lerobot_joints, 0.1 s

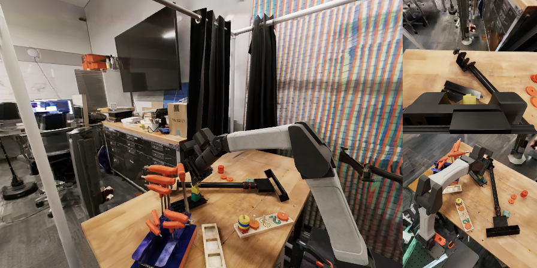R joints 4 115 100 -30 0 0, 523 35 101, 70 4 -71, 6 -100 0, 28. Camera 62 454 470, 69 -68 -24, -71 -71 -2
{"j1.pos": 3.9, "j2.pos": 114.9, "j3.pos": 99.9, "j4.pos": -30.3, "j5.pos": 0.2, "j6.pos": 0.2, "grip.pos": 38}

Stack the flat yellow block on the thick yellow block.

{"j1.pos": 4.1, "j2.pos": 115.1, "j3.pos": 99.3, "j4.pos": -29.6, "j5.pos": 0.3, "j6.pos": 0.3, "grip.pos": 23}
